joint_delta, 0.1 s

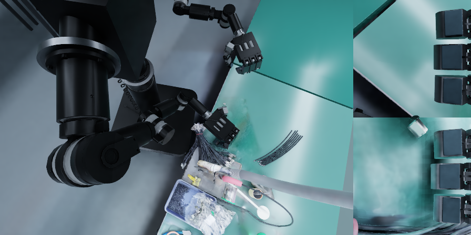R joints 123 -106 -133 -11 104 -85 -61, 463 -146 10, -8 3 -100, -35 93 5, 25, tips -111 -69 128, -98 -98 124, -74 -116 125, -51 -134 118. L joints -78 -68 -111 96 -96 -59 -88, 472 196 123, 0 13 -99, 92 -38 -5, 26, tips -112 68 129, -97 98 125, -75 118 126, -51 135 118. Torso joints 42. Base. Camera 258 -416 920, -6 31 -95, 98 19 0

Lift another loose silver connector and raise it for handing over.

R501499498506500500511499t500500500i500500500m500500500r500501500 L500500500500500500500499t500500500i500499500m500499500r500499500 B500500500
